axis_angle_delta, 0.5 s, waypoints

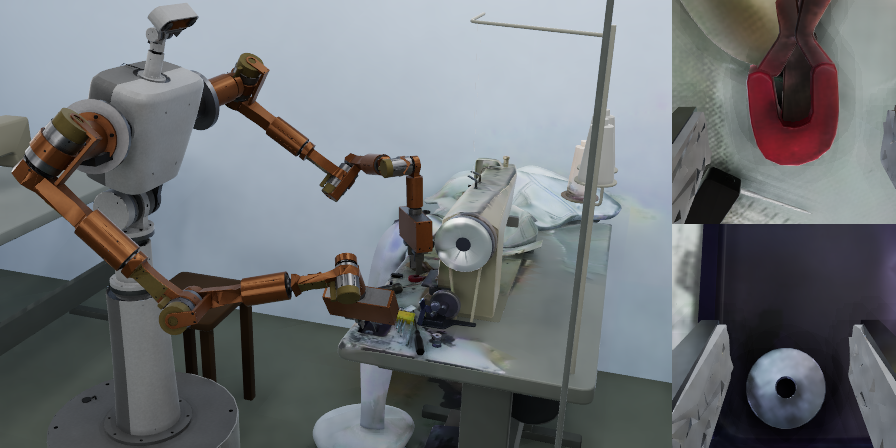R 567 -69 13, 0 59 -81, 100 -1 0, 28. L 599 246 40, 6 -3 -100, 53 -85 5, 42. Camera 1044 -1617 858, -32 88 -34, 94 34 0

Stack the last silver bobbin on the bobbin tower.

right position: 0.1 -0.1 -0.8; rotation: 0.27 -0.20 0.94 0.2; gripper: 2.9
left position: 0.0 0.0 0.0; gripper: 4.2
